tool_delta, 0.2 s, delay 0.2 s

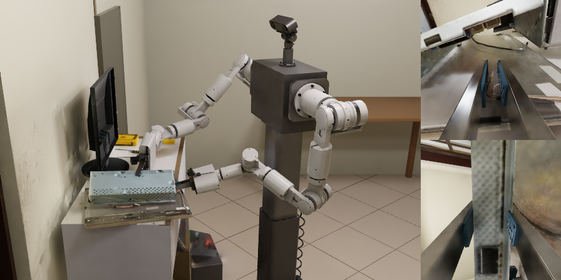R -271 766 1691, -14 26 -96, -8 96 27, 30. L -151 815 1697, -97 21 -15, -15 0 99, 11. Base. Camera 849, 0 34 94, 100 0 0

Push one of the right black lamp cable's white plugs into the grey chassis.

R506498499500500500470 L497499502500500500501 B500500500
